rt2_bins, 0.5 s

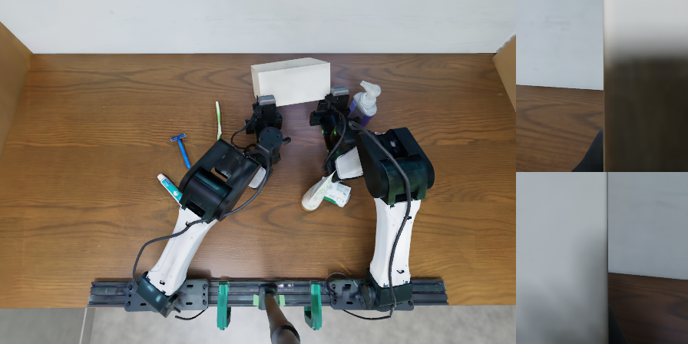R 546 -160 97, 99 15 0, 15 -99 0, 3. L 523 25 91, 99 17 0, 17 -99 -1, 3. Camera 62 31 792, 32 0 -95, 0 -100 0

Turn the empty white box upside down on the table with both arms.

0 128 128 127 128 128 129 188 128 127 128 129 128 128 189
